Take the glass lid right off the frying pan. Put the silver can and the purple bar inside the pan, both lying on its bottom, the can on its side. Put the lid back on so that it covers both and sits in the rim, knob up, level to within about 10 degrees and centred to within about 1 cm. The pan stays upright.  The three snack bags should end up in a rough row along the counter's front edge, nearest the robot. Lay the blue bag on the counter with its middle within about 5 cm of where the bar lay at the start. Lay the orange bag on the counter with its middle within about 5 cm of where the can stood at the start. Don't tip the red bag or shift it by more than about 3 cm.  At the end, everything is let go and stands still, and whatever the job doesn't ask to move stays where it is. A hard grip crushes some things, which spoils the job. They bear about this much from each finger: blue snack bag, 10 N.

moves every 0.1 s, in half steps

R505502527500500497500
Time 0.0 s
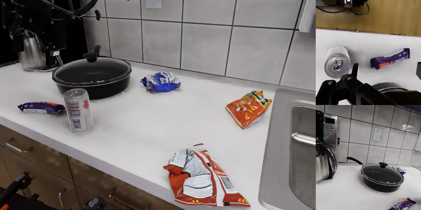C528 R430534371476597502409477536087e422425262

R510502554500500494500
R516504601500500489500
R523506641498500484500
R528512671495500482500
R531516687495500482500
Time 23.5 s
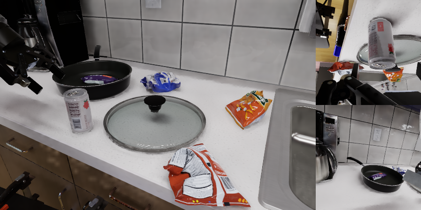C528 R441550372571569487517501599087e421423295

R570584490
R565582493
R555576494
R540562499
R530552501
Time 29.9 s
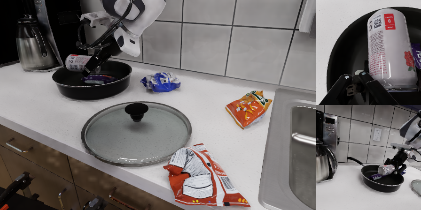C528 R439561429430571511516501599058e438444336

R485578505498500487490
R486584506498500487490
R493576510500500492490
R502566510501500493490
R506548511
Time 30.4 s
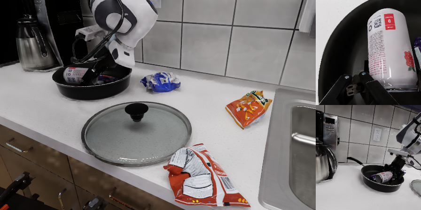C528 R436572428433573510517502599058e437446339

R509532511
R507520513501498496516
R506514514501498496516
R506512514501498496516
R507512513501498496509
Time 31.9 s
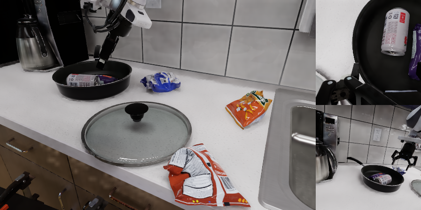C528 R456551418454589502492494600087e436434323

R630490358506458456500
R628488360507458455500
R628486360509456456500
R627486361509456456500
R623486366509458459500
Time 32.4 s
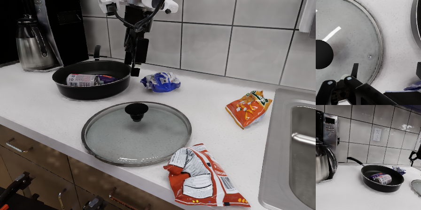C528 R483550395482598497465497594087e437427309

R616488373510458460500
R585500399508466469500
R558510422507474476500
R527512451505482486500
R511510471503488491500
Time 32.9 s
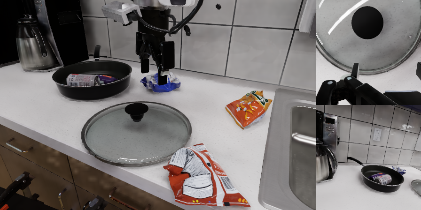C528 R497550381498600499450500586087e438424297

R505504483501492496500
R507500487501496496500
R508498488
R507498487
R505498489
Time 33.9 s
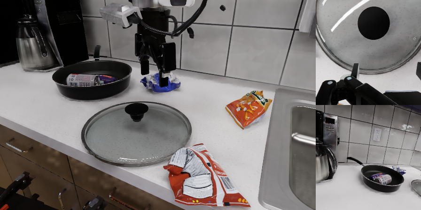C528 R498550379500600500447500585087e438424294

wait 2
R481502482
R464502463
R443502440
R429500429
R438520443
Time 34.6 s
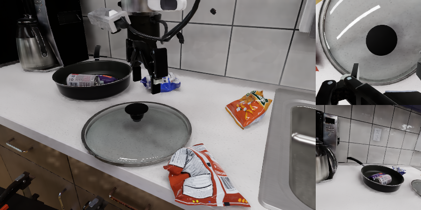C528 R492552371501600498446502584087e437423288

R452542463
R471552481
R487558493
R497554500
R502552504
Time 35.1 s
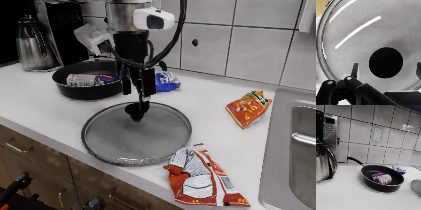C528 R487560367501600500446500584087e436423286

R503550506
R502548507
R502536507
R500524508
R499514510
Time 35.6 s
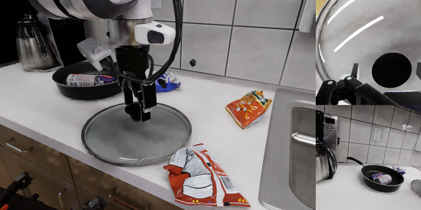C528 R488566366501600500447501585087e437423292

R497508511
R497506511499500501460
R499506510499500501460
R500504508499500501460
R502502507499500501460
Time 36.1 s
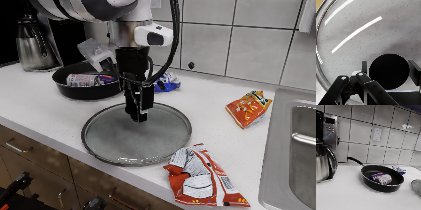C528 R487567367500600500447500585061e437424294

R503502503499500499460
R501500499499500499460
R500500497499500499460
R500500497499500499460
hold
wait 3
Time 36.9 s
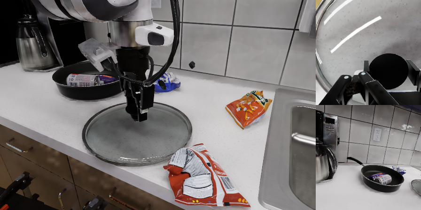C528 R487567368501600500447500585059e437424294

hold
hold
R499468499499498501490
R499436499499494501490
R485388519500488503490
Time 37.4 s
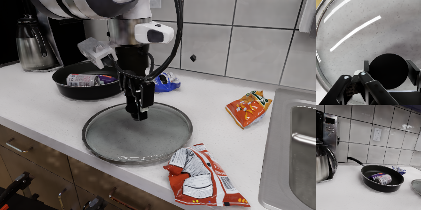C528 R487565367502600497445503583059e437424293

R471344542503484503490
R450334585507470504490
R429342615509456503490
R411382636507448504490
R400418648504446504490
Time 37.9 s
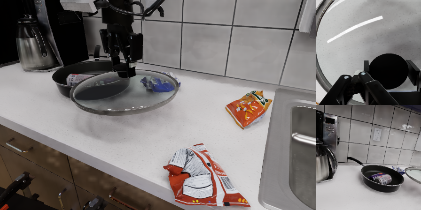C528 R477544384503600499428503569059e434423287

R396448658503448506490
R401464665502450507490
R403472671500450506490
R406472673499450507490
R406470676499452507490
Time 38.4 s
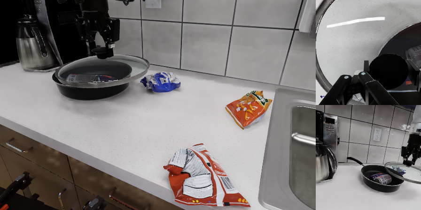C528 R459541408504600499412504547059e431425302

R405466678499452507490
R416464660502456507490
R424464643502460507490
R447464604502470507490
R465464574502478507490
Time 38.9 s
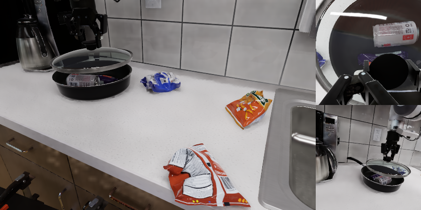C528 R443541435504600499403504522059e426433323

R483462544502486507490
R489460526502492507490
R492460514503494508490
R492460509503496508490
R492460509503496508490
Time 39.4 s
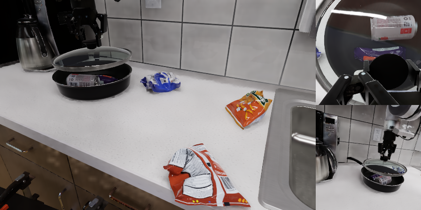C528 R442541439504600499402505519059e426435326

R492460506503496508490
R494464506503496508490
R499474501503498506490
R501484496
R501494493
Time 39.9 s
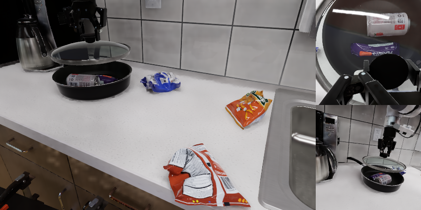C528 R441536441501600500402501517059e426435326

R501500493
R500504494
R500506494
R498504496
hold
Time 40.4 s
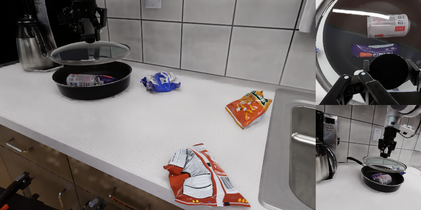C528 R441536440501600500402501518059e426435325

hold
hold
hold
hold
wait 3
R496530499494500500490
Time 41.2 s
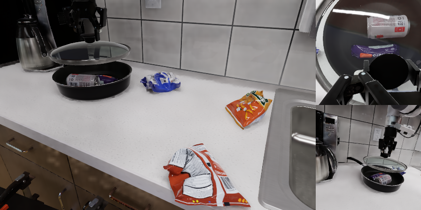C528 R441536439500600500402500518059e426435325

R493556496489500500490
R491574495486500500490
R491582497486500500490
R494568503489500500490
R497550509494500500490
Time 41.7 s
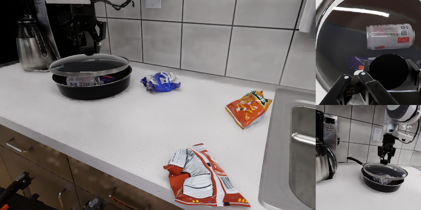C528 R440547436500600493402501517059e426437329

R499532513
R500520517
R500516514
R499516513504500498490
R500520511508500497490
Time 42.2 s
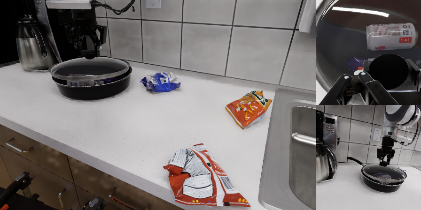C528 R440549437500600494402501518059e425438330

R499522510511500497490
R500522506511500497490
R499516501510500498490
R497508500507500498490
R497506500
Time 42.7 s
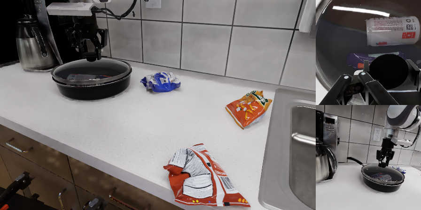C528 R440552439501600500402501518059e425438330

R497506500501500499520
R497504500500500500520
R497504500500500500520
R496504499499500499512
R498480496499504499500
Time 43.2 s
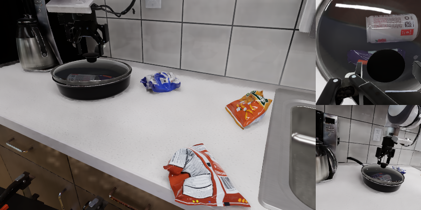C528 R440549440501600502402501518079e426436328

R500454494496508499500
R531442491496526499500
R562438484493542499500
R616478480492560500509
R654520478489572500509
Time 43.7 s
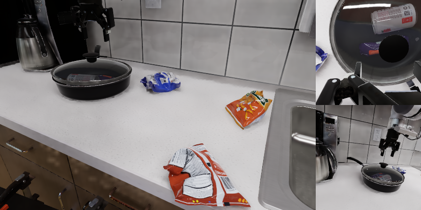C528 R450537440501600505407499538084e428434324

R675554479490578502507
R681574485490582502500
R679580492490582502500
R678582502492584500500
R663578506492576500500
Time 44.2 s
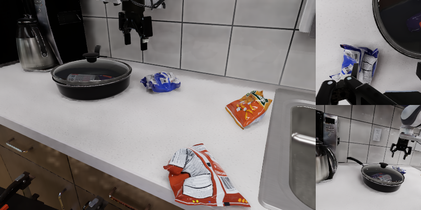C528 R485544434500600503437498578087e435438329

R649574509492570500500
R608564512492552500500
R574554512492536500500
R537542510492522500500
R514534508490512502500
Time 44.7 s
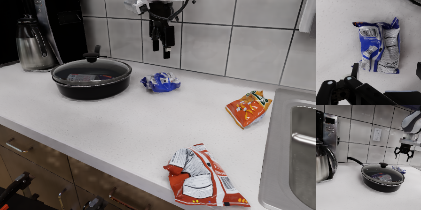C528 R503549435501600503460497592087e441444336

R502530504490508502500
R499530501490506502500
R499530499490504502500
R500532497490504502500
R501528499492502500500
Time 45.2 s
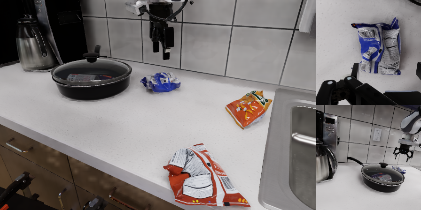C528 R502551435500600501462499593087e441446337

R504520501
R504510501
hold
R500494500
R497494497
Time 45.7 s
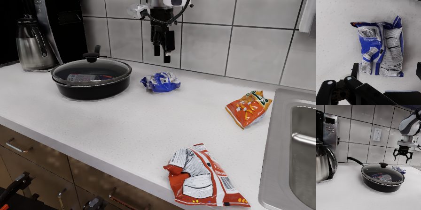C528 R503553436501600499463501593087e441448340

R497496497
R496498496
R496498496
R496498496
R496498496
R497498494
R497498494
R497498494
R496526496
R497556497
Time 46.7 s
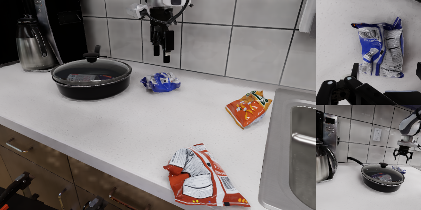C528 R503554435500600498463502593087e441448340

R499574501
R502582510
R505578515
R506570520
R506562520506498500500
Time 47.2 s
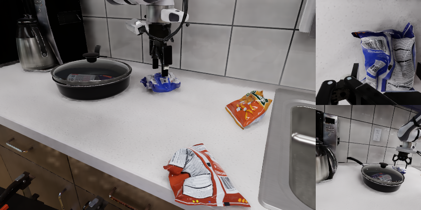C528 R502565433500600496464503593087e441451342

R508556521506498500500
R509542520507496498500
R510528518507496498500
R510520518507496498460
R509514517506496500460
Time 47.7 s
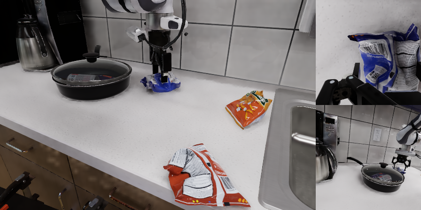C528 R502570434500600497464503593079e442453344

R509514517506496500460
R509514517506496500465
R507512515506496500475
R506510511503498500485
R504506507501498501494
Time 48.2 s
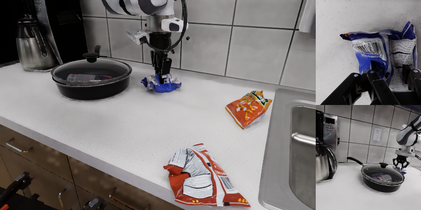C528 R502571435500600499463501593039e442454344

R503502506
R503500506
R502498504
hold
hold
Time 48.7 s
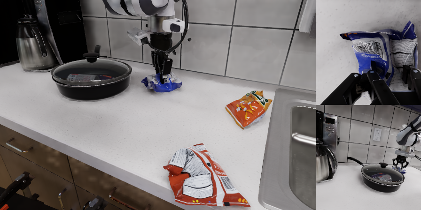C528 R503572436500600500462500593039e443454345

hold
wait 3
R498476496
R498456496
R498428496
R497406492
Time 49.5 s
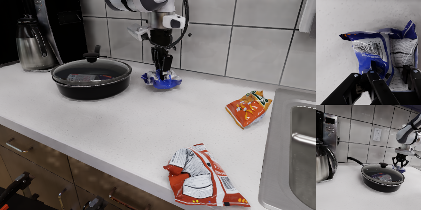C528 R503567438500600501462499593039e443454344

R498410487
R500422483
R500452480496502496500
R501474479494502494500
R501490479493502496500
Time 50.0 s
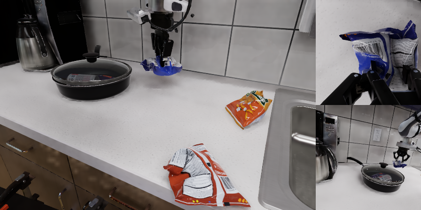C528 R503557438499600502462497592039e443450341

R499494477493502496500
R500494480493502496500
R500494480493502496500
R500494483496504496500
R497494489
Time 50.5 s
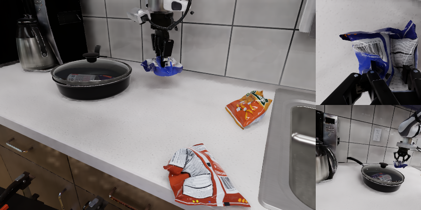C528 R503556437500600500462501593039e442450341

R496494490
R496496493
R498498496
hold
hold
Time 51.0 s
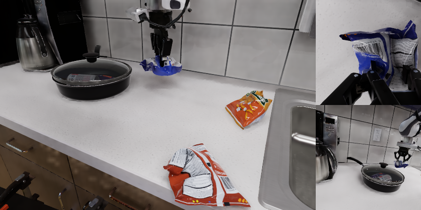C528 R502556435500600499463501593039e441448339

hold
R502502504
R502502504
R502502504
R502502504
R502502504
R502502504
R500472503
R496442502500504500500
R463428487500510500500
R429426468499516501500
R383440440497520503500
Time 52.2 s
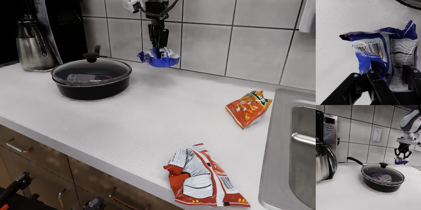C528 R498547435502600501468500595039e439444335

R350456417496524504500
R332466403497526503500
R329472398500528503500
R332472398501528501500
R335472398503528503500
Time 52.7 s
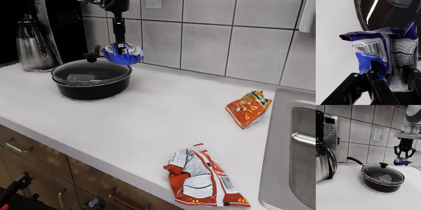C528 R468542422501600498484503599039e430431318

R338472400503528503500
R338470403504528501500
R338470406504528501500
R340468410504528501500
R342468413504528501500
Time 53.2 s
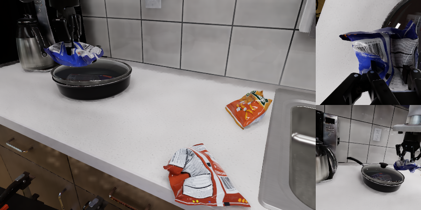C528 R436538406501600497500503600039e429424298

R347468414504528501500
R372488425504526501500
R397508437503524500500
R444560460503522500500
R476606482503520500500
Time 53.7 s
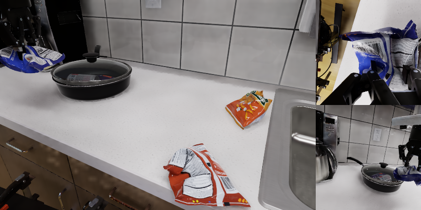C528 R414540394500600499514501599039e428422287

R497640497501516499500
R504656504500516500500
R505636513499514499500
R505610515499512501500
R502578518499508501500
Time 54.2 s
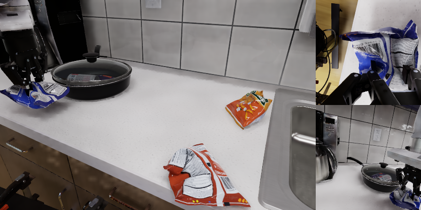C528 R414564391501600499520500598039e424424299

R500558520500506503500
R500536517
R500520517
R499508516
R499502516
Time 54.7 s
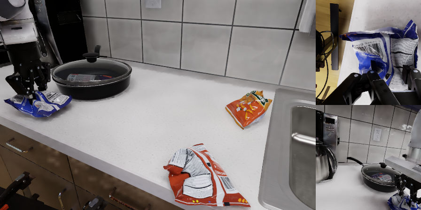C528 R414569392502600499521501598039e422425305

R499500516
R499500516
R500502514
R503502511
R503504508
